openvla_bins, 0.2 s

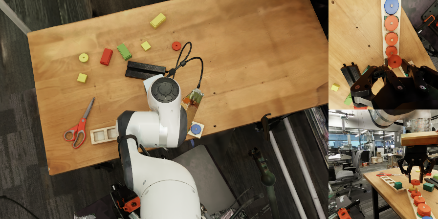R -7 17 1066, -1 19 98, -38 91 -18, 35. Camera 1118, 0 -26 -97

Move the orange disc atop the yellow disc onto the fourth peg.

128 130 134 133 127 128 0
